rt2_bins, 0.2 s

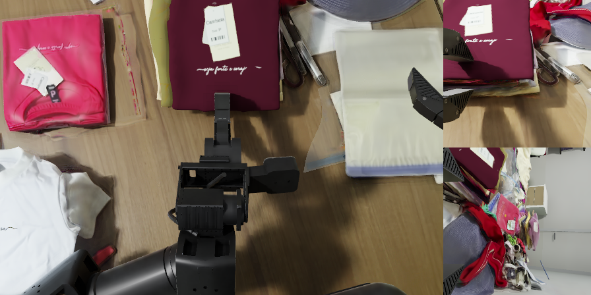R 379 -337 226, 93 27 -26, 28 -96 0, 108. L 416 -25 72, 77 -21 -60, -57 16 -80, 41. Camera 190 39 860, 20 -5 -98, -27 -96 0

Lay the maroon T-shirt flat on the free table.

0 128 128 128 128 128 128 0 124 129 128 128 128 128 179
